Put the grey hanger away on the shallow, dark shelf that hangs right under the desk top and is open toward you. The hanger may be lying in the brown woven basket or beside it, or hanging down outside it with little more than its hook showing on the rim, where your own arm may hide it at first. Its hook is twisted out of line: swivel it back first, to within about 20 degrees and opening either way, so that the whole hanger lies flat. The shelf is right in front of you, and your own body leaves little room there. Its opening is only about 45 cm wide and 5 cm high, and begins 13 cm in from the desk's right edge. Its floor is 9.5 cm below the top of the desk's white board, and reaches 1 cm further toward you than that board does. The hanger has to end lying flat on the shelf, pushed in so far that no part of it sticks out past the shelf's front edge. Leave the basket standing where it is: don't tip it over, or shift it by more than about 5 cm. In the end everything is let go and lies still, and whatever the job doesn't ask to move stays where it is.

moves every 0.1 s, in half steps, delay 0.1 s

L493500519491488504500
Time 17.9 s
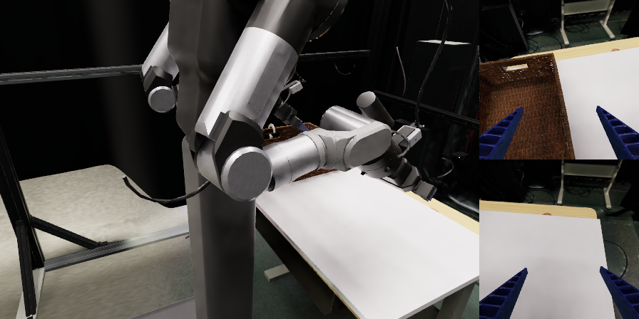C525 R604599419568560542554498416103e499553360 L559596521580556522526502403103e443554482

L488502536483474507500
L489496546483468507492
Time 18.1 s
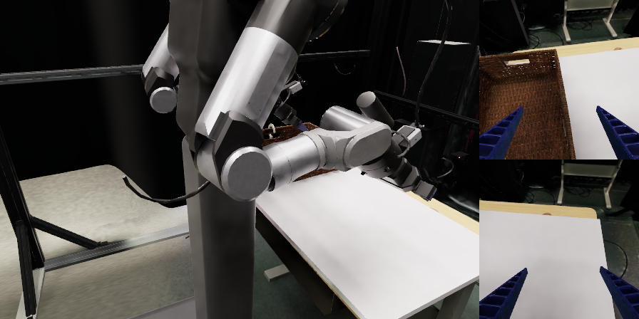C525 R604599419568560542554498416103e499553360 L558597523576560524532498405103e445555481

L488496545483470507492e523512530
L487494547483470507491e517508549
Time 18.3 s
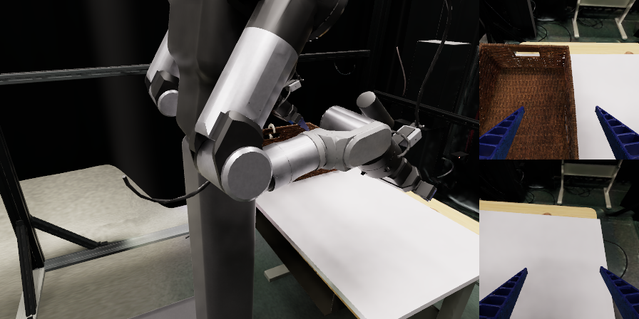C525 R604599419568560542554498416103e499553360 L556597528571564529544492410098e448557481

L486496545485472508494
L489496544483470507493
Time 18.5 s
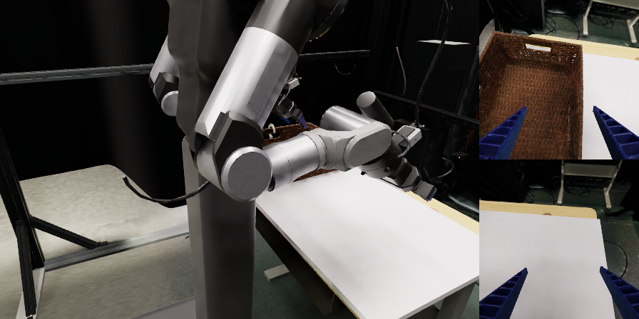C525 R604599419568560542554498416103e499553360 L554597532566568532553488416093e450558485

L488498545482470509495e531510548
L487498547482470509493e528504564
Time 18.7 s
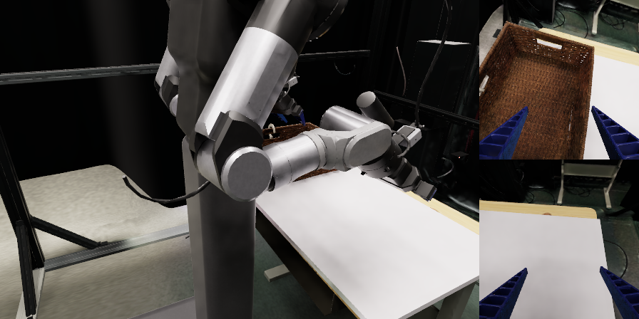C525 R604599419568560542554498416103e499553360 L553597537560573534563484424089e454559488

L487498547485472508495
L488498545483470507493
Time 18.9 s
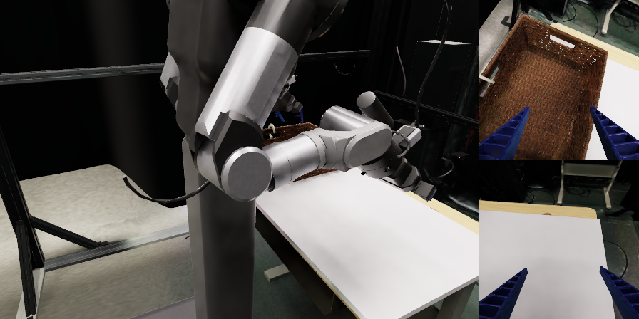C525 R604599419568560542554498416103e499553360 L551597541553577535572481433085e458560494

L488498545482470509495e534498556
L488498545482470509493e529490567
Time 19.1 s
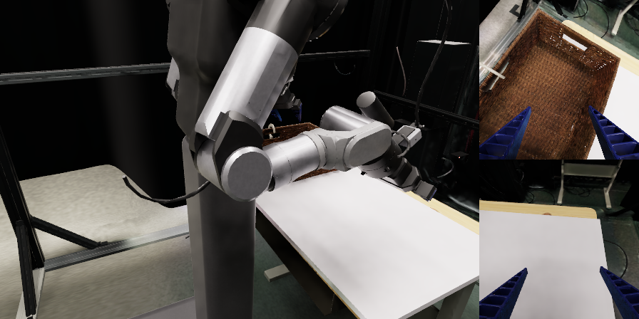C525 R604599419568560542554498416103e499553360 L549597546547581535579479443081e462560498

L485498546482470509495
L487500543483470507493
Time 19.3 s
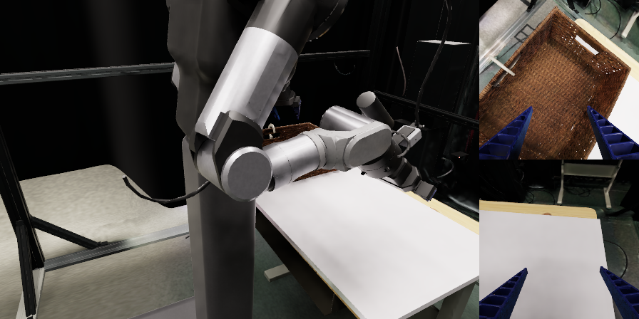C525 R604599419568560542554498416103e499553360 L547597550540585535586479454076e466560504

L488500545483470507495
L486500545480470508493e531482557
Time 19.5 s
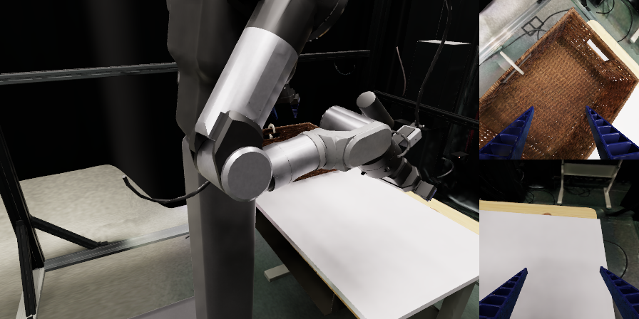C525 R604599419568560542554498416103e499553360 L546597555534588533591478465072e470559508

L485498546480470508495e527476561
L484500548484470510493
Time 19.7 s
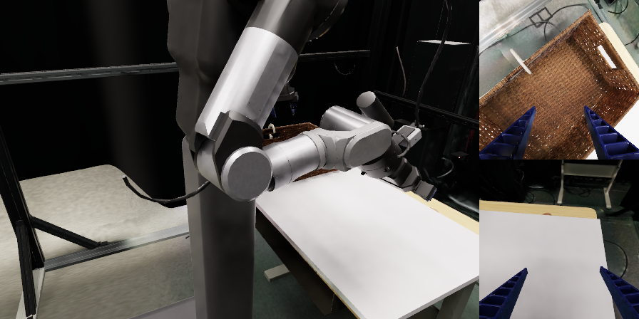C525 R604599419568560542554498416103e499553360 L544598559528592529595479477068e474557513

L487500543482470509495
L487500543480470508493
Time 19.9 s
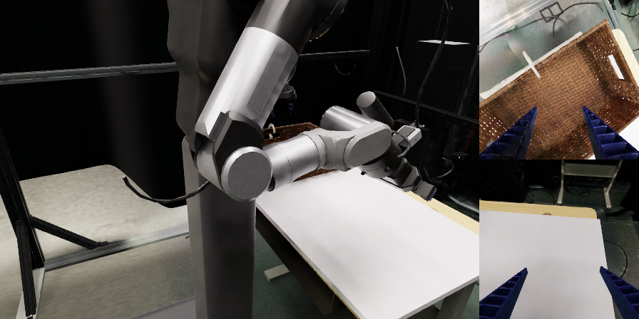C525 R604599419568560542554498416103e499553360 L542598564521594526598481489064e477555518

L486500545480468508494e526466554
L485500542480468508493e521460556
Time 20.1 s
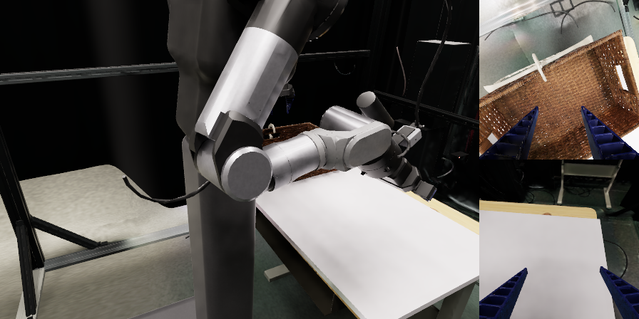C525 R604599419568560542554498416103e499553360 L541598568516596521599484502060e481552522

L481500544481470510495
L487502538482472509493
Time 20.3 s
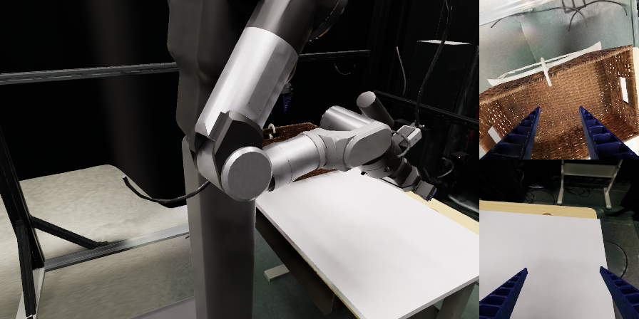C525 R604599419568560542554498416103e499553360 L539598573510598516598488514055e483548527

L491500531486478506495
L492500525488482505500e507464535
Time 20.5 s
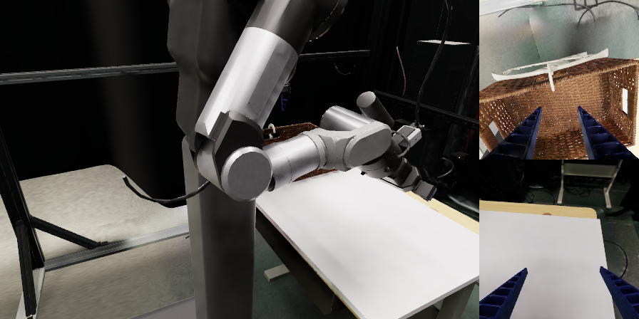C525 R604599419568560542554498416103e499553360 L538598576506599511597492524051e487545531

L495500513494488503500e493470530
L494502512495492504495
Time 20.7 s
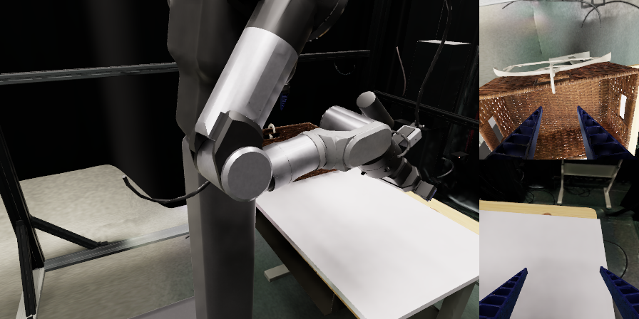C525 R604599419568560542554498416103e499553360 L537598579504600507595494530050e488542534

L494502511494492503495
L497498514495490502500
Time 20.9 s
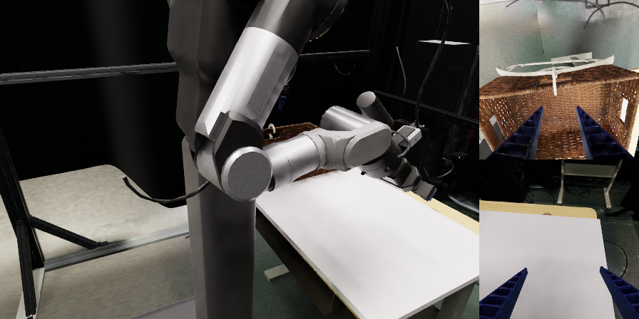C525 R604599419568560542554498416103e499553360 L536598579502600505594496533047e488540536

L498500512495490502500e498474521
L498500512495492502500e497470523
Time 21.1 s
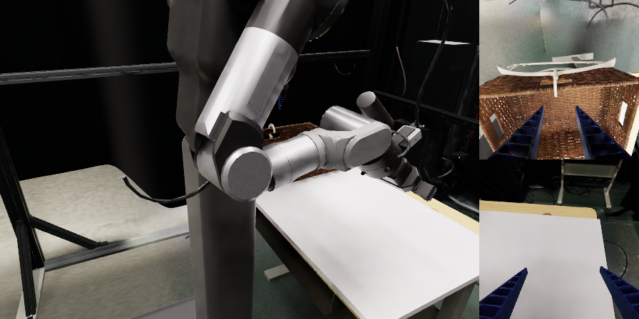C525 R604599419568560542554498416103e499553360 L536598581502600503593497536046e489538537

L493500514495492504500
L497500510495492502500
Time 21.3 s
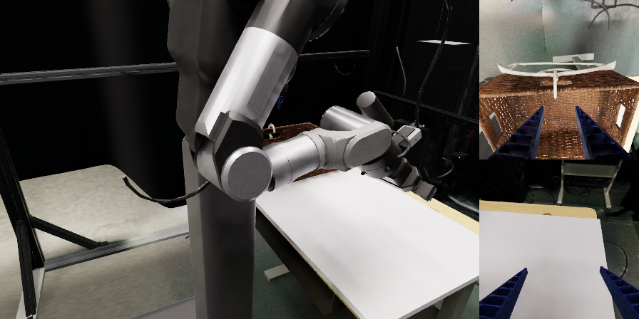C525 R604599419568560542554498416103e499553360 L535598582501600501592499539046e488535540

L499500506
hold
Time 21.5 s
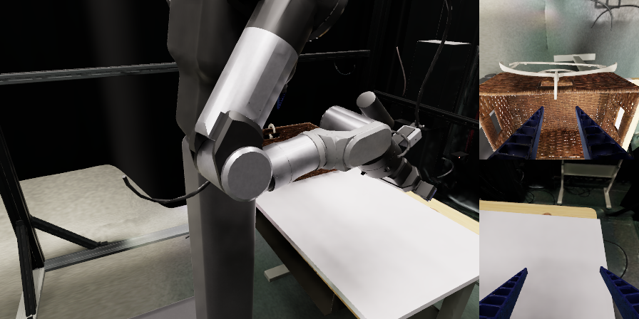C525 R604599419568560542554498416103e499553360 L535598583500600500591500542046e489534540

hold
hold
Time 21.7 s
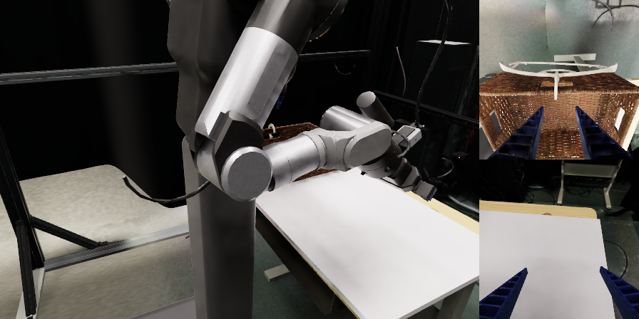C525 R604599419568560542554498416103e499553360 L535598583500600500591500542046e489534540

L498528499508506502500
L494552499513510505500
L488548492509508505500
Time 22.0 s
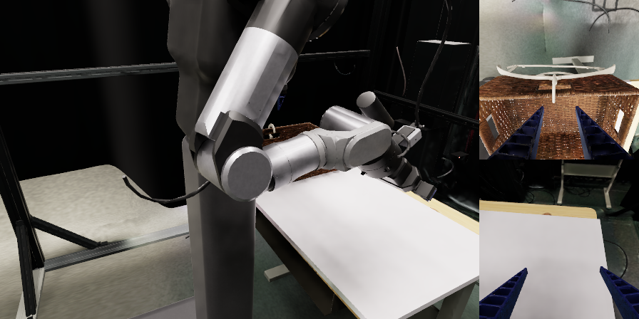C525 R604599419568560542554498416103e499553360 L535601584500600504592499540046e489535539

L493536496507504504500
L494536499507504504500e483506498
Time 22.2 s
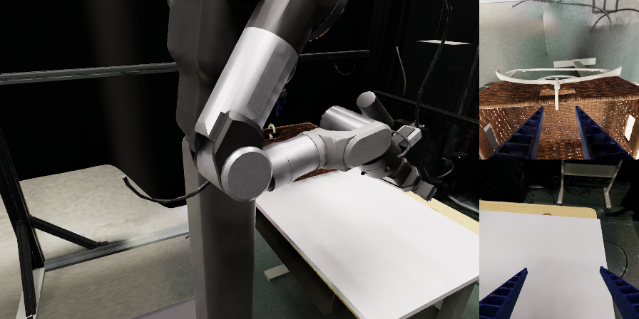C525 R604599419568560542554498416103e499553360 L534606583498600507593499537046e487538538

L493536496505504503500e482504500
L488528501505504503500
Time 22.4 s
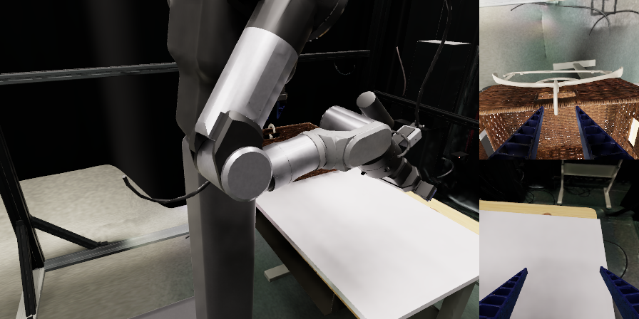C525 R604599419568560542554498416103e499553360 L534609583498600509593499536046e486538537

L496522500
L496518500
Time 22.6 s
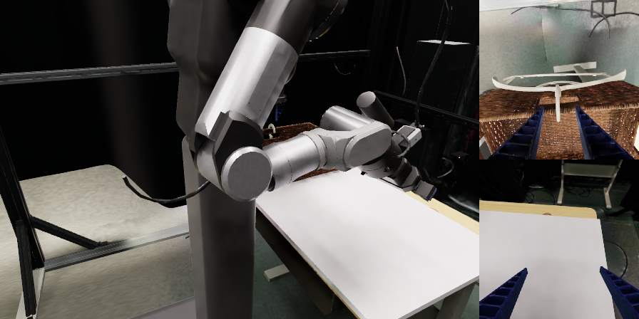C525 R604599419568560542554498416103e499553360 L534612583498599511594498535046e485539537

L496516500
L497516501
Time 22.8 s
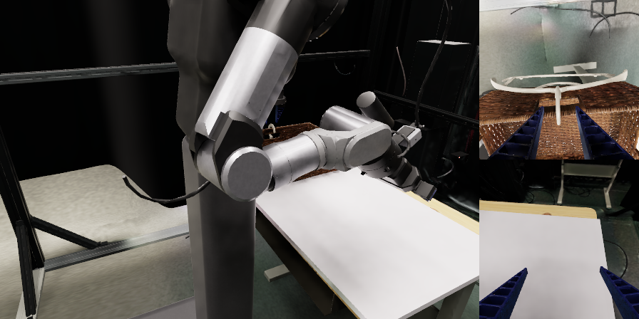C525 R604599419568560542554498416103e499553360 L534613583498599511594498535046e485539537

L498516499
L500514500
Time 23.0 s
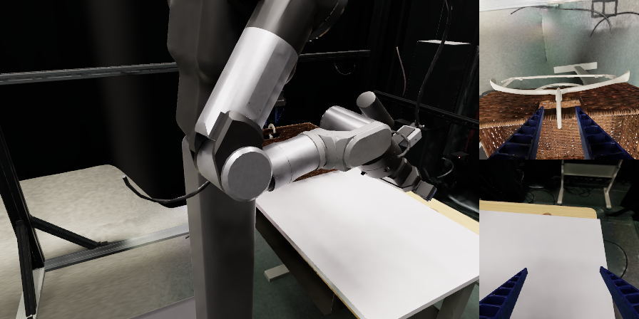C525 R604599419568560542554498416103e499553360 L533615583498599511594498535046e485539537

L500512500
L498506499501500503460
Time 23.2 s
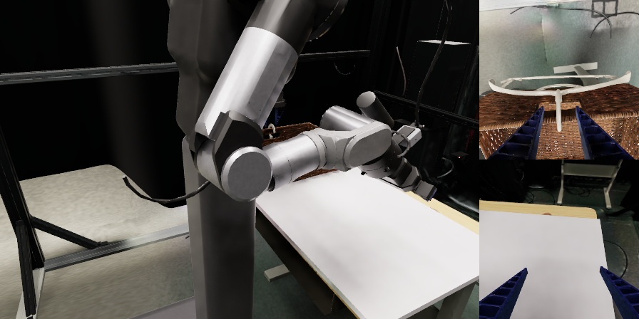C525 R604599419568560542554498416103e499553360 L533616583498599511594498535046e486540536

L498502499502500501460e496494507
L501500498500500500469e495494506
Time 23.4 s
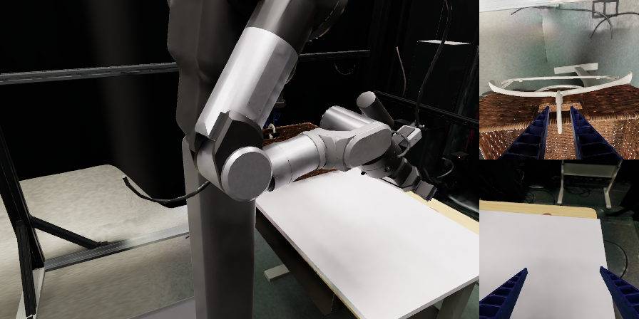C525 R604599419568560542554498416103e499553360 L534617583497599511594499535021e486539537

L495500502501500503489
L498502499499500502495
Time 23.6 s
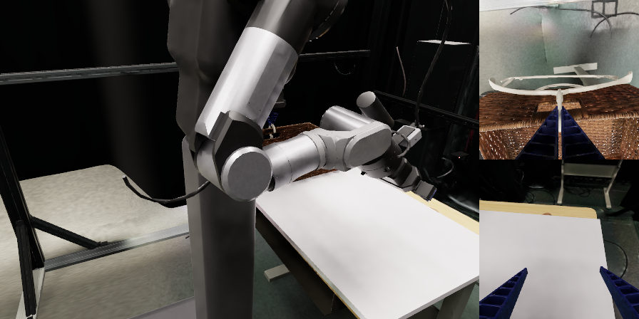C525 R604599419568560542554498416103e499553360 L534616583498599511594498535006e485539537

L497502501500500500495
L498502499500500500495
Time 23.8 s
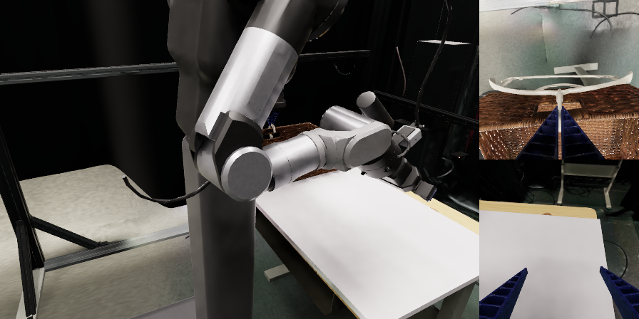C525 R604599419568560542554498416103e499553360 L534616583497599511594499535006e486539537

hold
hold
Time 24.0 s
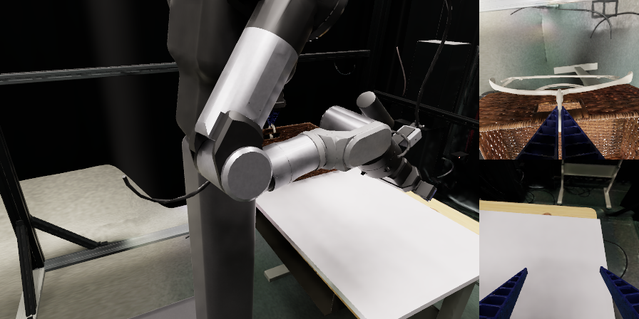C525 R604599419568560542554498416103e499553360 L534616583497599511594499535006e485539537

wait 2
R505494503507504513500 L495472506
R512486508514510525500 L493444514
R518482505509506514500 L501454516
